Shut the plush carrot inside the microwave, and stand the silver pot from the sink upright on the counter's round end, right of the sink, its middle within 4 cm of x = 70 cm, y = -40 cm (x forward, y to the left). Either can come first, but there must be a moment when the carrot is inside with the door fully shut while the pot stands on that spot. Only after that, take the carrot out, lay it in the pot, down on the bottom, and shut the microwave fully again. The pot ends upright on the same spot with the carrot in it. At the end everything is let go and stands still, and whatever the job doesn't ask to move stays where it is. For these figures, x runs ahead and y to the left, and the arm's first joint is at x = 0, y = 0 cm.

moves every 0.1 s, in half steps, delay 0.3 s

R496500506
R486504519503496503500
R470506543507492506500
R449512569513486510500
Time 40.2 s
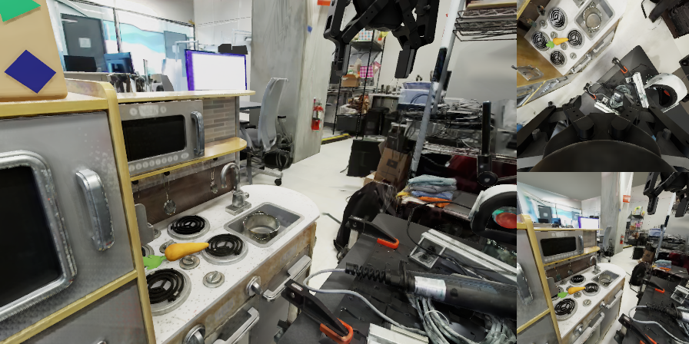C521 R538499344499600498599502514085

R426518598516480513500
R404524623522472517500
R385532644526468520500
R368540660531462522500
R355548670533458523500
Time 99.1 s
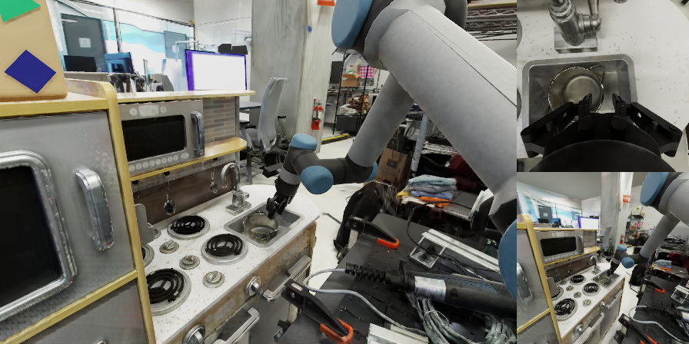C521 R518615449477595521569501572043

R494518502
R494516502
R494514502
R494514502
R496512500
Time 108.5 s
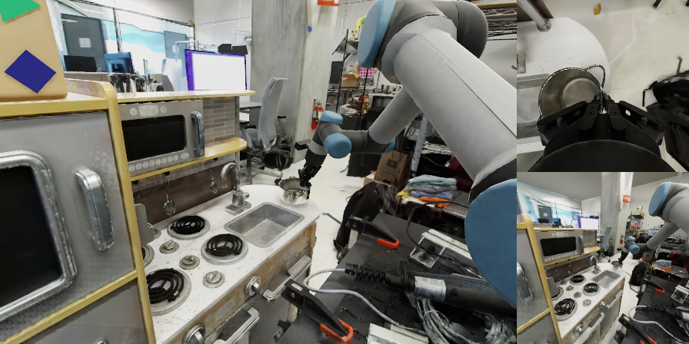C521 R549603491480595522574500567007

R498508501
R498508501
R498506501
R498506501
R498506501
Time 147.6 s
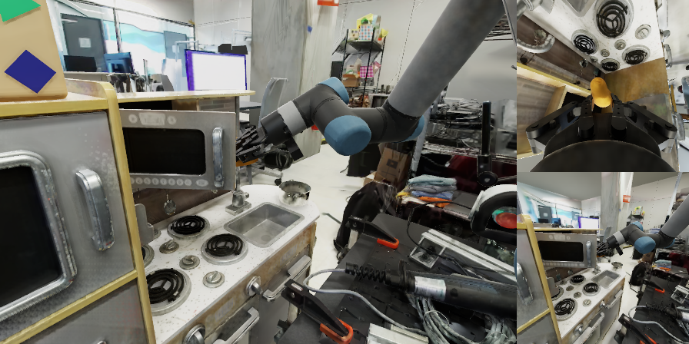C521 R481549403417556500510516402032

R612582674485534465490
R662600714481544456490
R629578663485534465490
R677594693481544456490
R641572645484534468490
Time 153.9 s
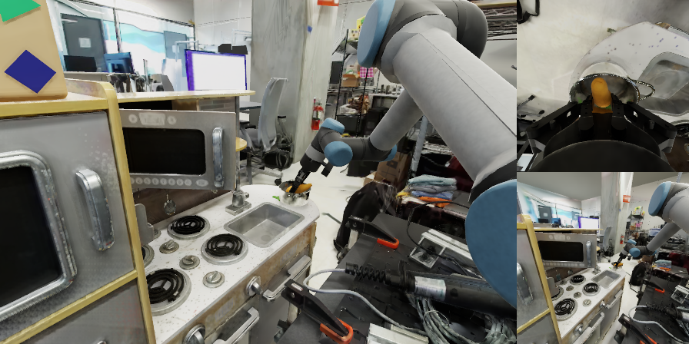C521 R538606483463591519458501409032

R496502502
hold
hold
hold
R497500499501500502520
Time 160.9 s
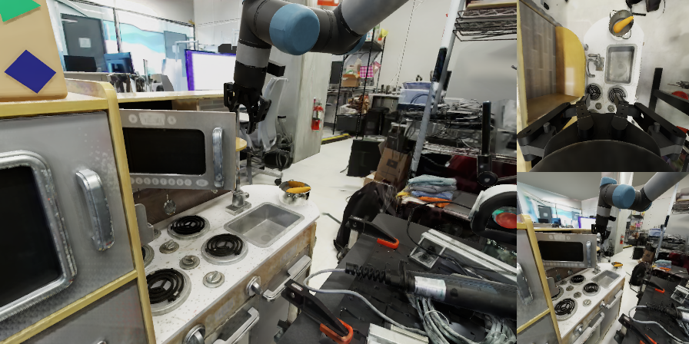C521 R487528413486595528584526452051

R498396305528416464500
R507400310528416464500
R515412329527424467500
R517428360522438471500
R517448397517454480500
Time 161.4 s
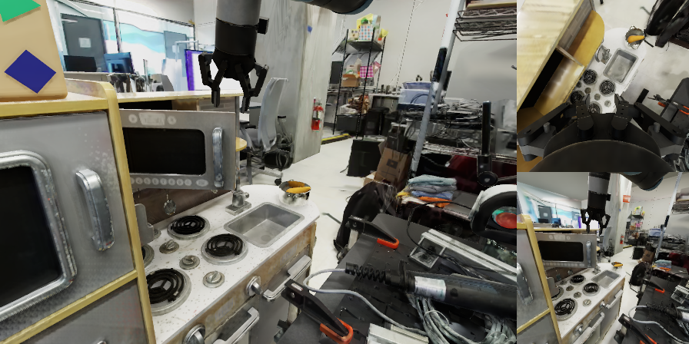C521 R484514387489593535598515491051

R513468434512470486500
R509482459506484493500
R504490479503492497500
R502494488
R501496493
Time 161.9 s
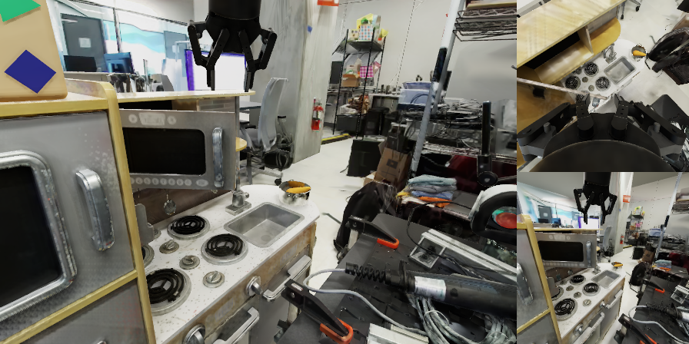C521 R486503368490590542597501523051

R502498495
R500498496
hold
hold
hold
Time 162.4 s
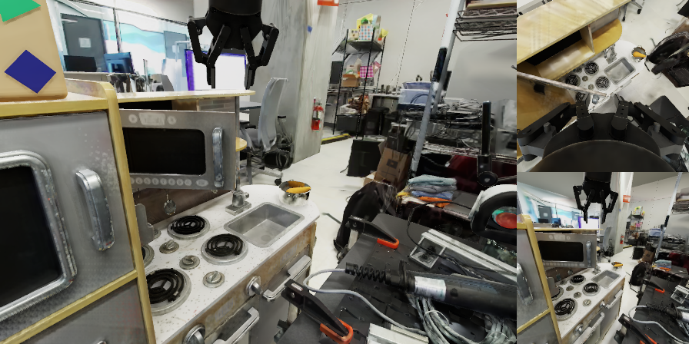C521 R486503366489590542597500524051

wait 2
R491504499
R481508495
R471510493
R462514492
R458514492
R456514493
R456514493
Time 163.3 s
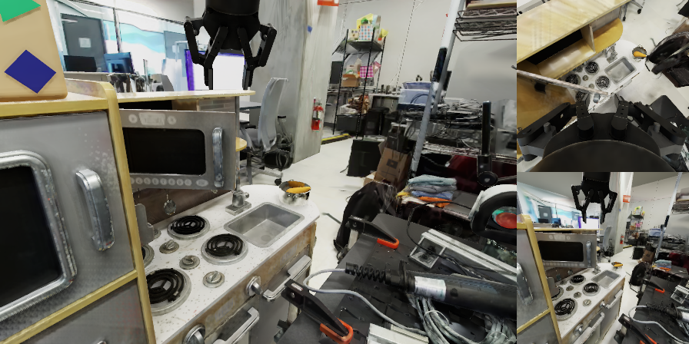C521 R484504365490590542597500524051

R456514493
R453514492
R453516492
R453516492
R453516492
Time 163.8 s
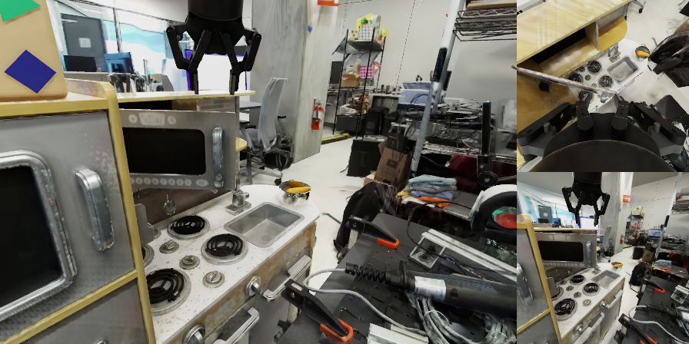C521 R479505363490590542597500524051

R453516492
R453516492
R454516493
R456516493
R456520494
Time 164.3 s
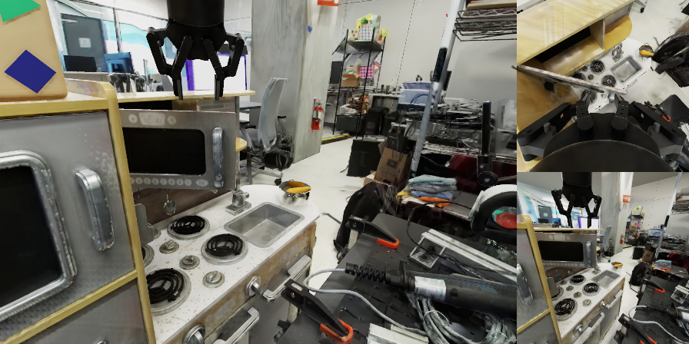C521 R472508362490590542597500524051

R458524494
R462530497
R467534499
R473540503
R478542505
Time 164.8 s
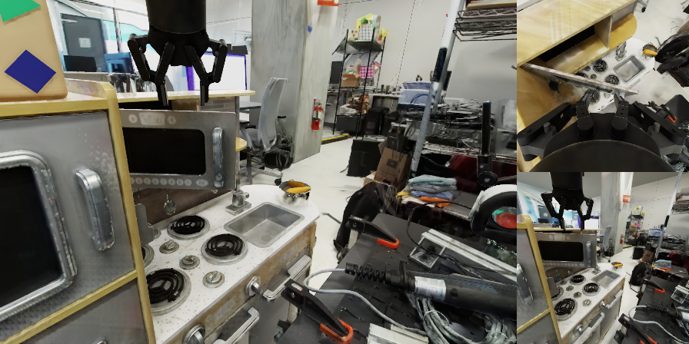C521 R467510360490590542597500524051

R486544508
R490548508
R495550509
R498552510
R498540520500496500500
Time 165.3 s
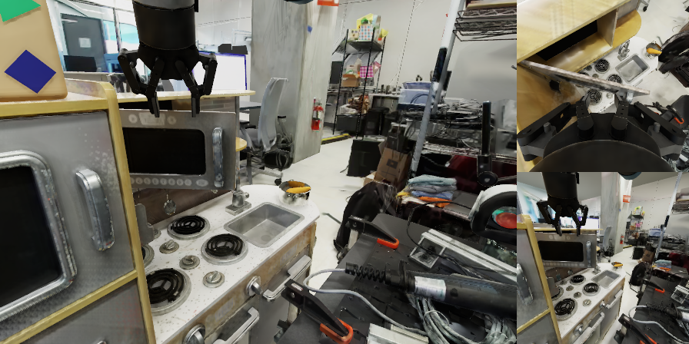C521 R463515360489590542597500524051

R500530530502494499500
R501520539502492499500
R501514543504488500500
R502510547504486500500
R500510548507484501500
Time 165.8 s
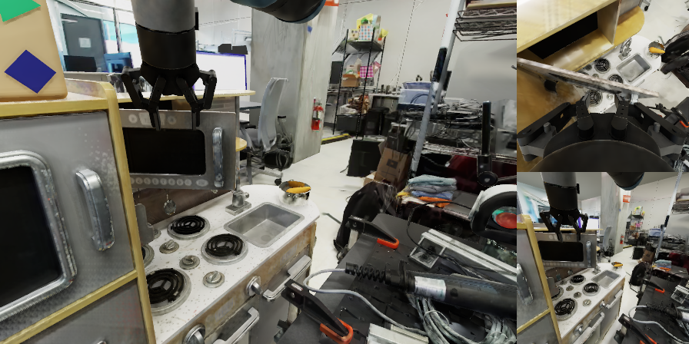C521 R463521362489590542597500525051

R501508549507484501500
R499508550507484501500
R499508550507482501500
R499508548507482501500
R497508549508482503500
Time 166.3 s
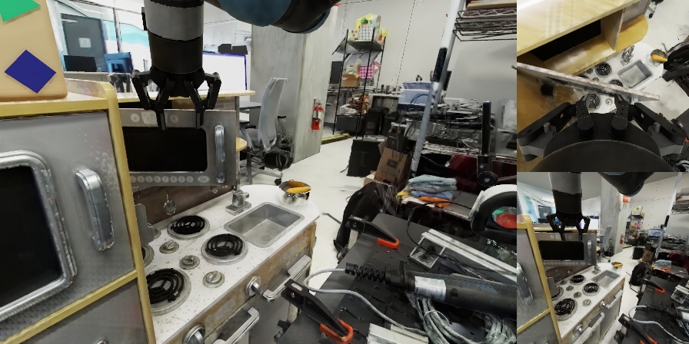C521 R463521369485588544594500533051

R494508548508482503500
R494508548506482504500
R492508549506482504500
R492506549505482502500
R491506550505482502500
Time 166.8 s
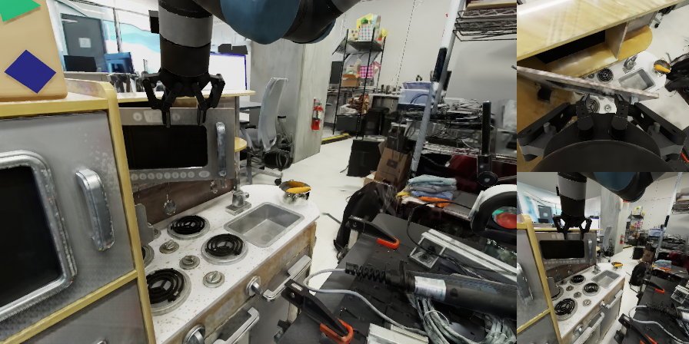C521 R463521375480586546591500541051

R490506548508484503500
R488506549508484503500
R486504549508484503500
R484504550506482504500
R482504549506482504500
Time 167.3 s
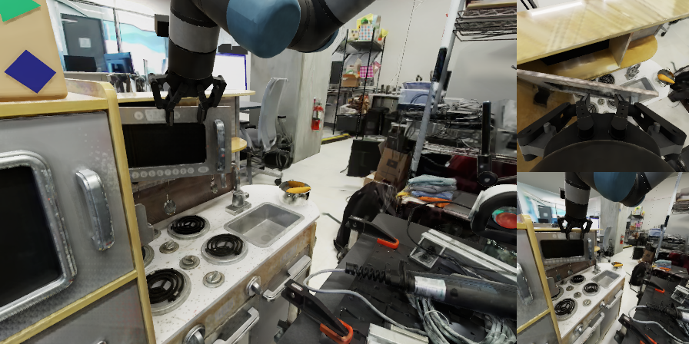C521 R461522382474584547587500549051

R480502550507482506500
R479502548507482506500
R479502548507482506500
R477502549507482506500
R476502547507482506500
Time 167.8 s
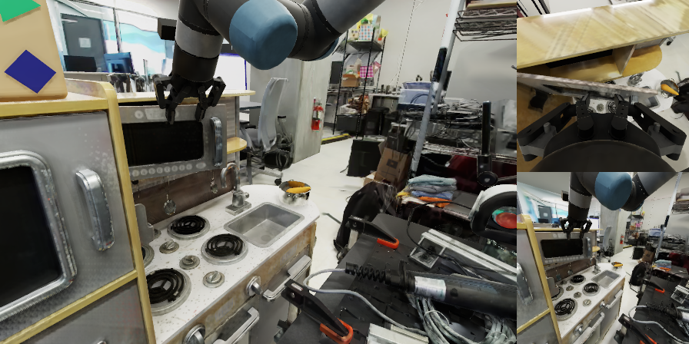C521 R459522388468582547583500556051

R476502545506482504500
R481502536506486504500
R482502534506488504500
R481502532504488505500
R483502531503490503500
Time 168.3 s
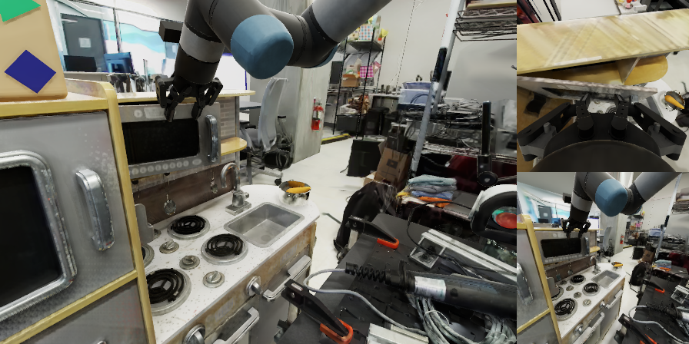C521 R456522395461580546577500564051

R482502529503490503500
R482502529503490503500
R483502527503490503500
R484502524503492503500
R486502523503492503500
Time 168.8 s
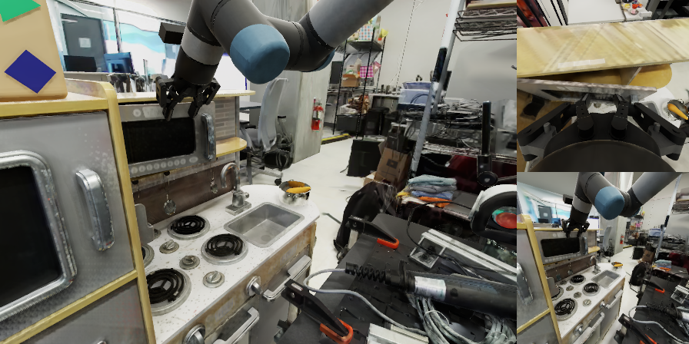C521 R454522398457578546573500568051

R485502521503492503500
R487502521503492503500
R488502518503494503500
R488504518503494501500
R490504517
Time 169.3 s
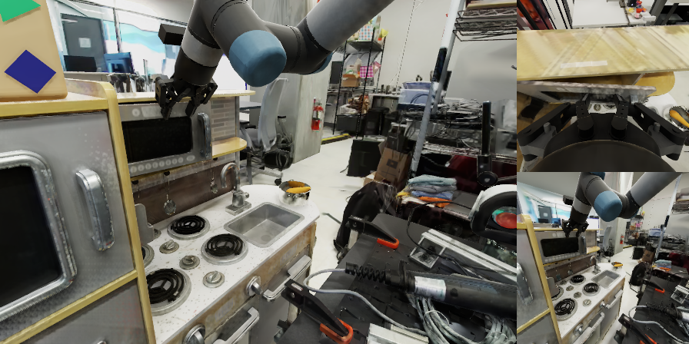C521 R452522401454577545570500571051

R491504515501496502500
R493504514
R493502514
R493502514501496502500
R492502512
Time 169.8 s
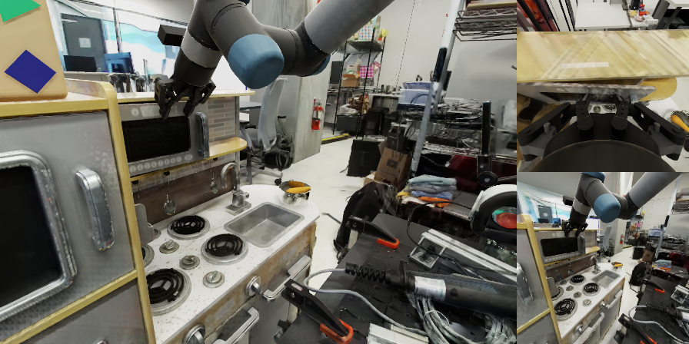C521 R450522403452576544568500574051

R492504512
R492504512503496501500
R492504512
R492504512
R492502512501496502500
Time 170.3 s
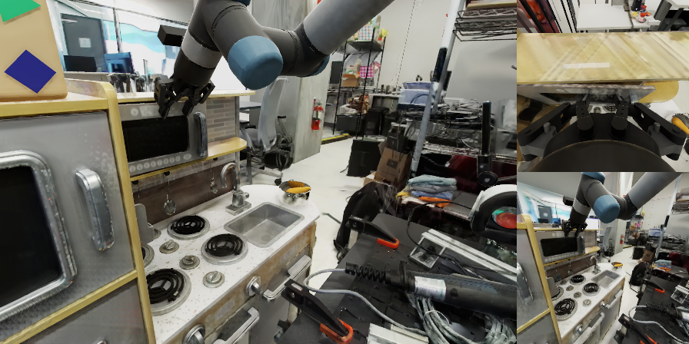C521 R449522404451575544567500574051

R492502512
R494502511
R496504510
R498504510
R497504508
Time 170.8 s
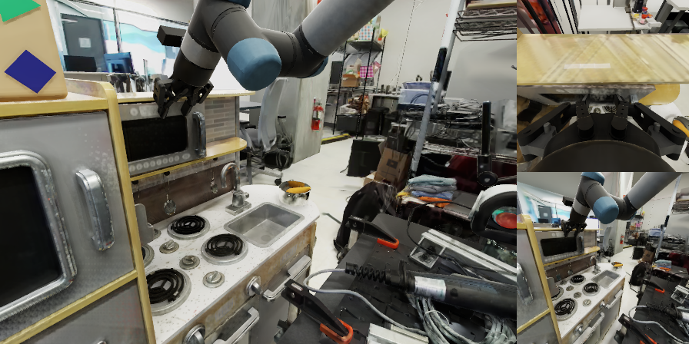C521 R448522405450575543565500576051

R497504508
R499504507
R499504507
R500502504
hold
hold
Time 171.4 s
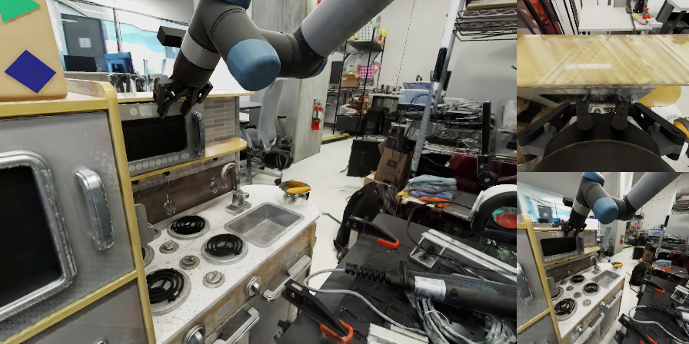C521 R448522406449575543565500576051

hold
hold
R507492495500498500534
R511484491500498500534
R517476484500500500534
R522468480500500500534
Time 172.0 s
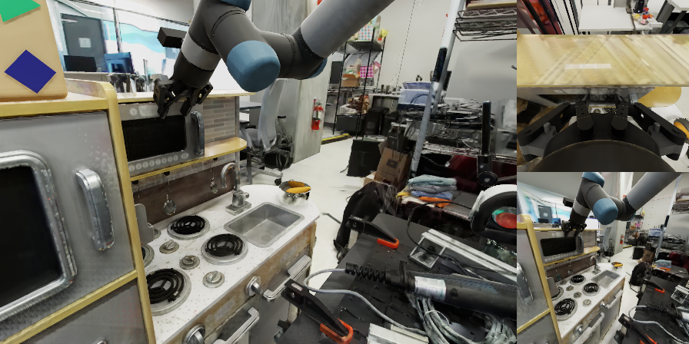C521 R448522406449575543565500576051

R525464477500500500523
R527462476500500500507
R527462476
R528462473
R528462473
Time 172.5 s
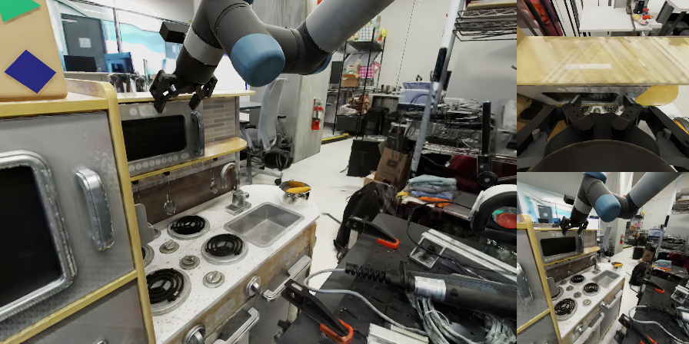C521 R450519405449575543565500576085

R528462473
R528462473
R528462473
R528462473
R528462473
